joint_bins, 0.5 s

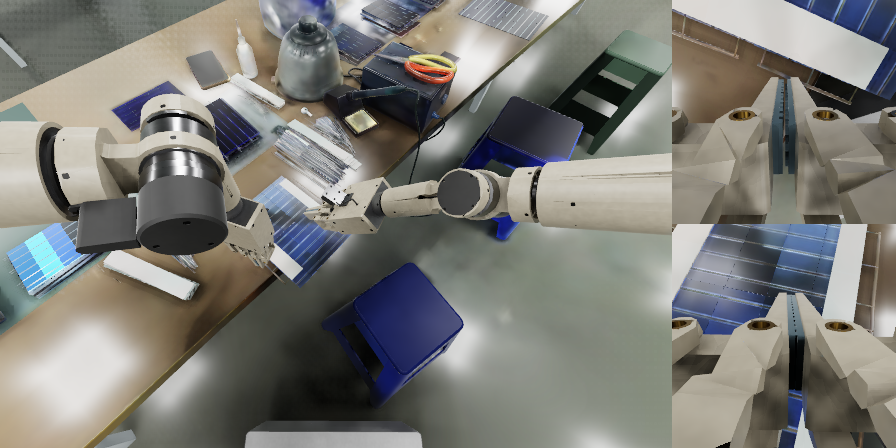R joints 24 98 137 48 -28 7 -50, 676 45 35, 32 63 -71, 89 -46 -1, 0. L joints -54 99 19 -69 -110 76 -54, 574 135 47, 0 0 -100, -34 -94 0, 1. Base. Head 0 62. Camera 382 0 542, 47 0 -88, 0 -100 1

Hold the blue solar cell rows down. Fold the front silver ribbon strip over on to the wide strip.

128 128 128 128 128 128 128 0 130 126 126 119 133 127 154 0 128 128 128 128 128
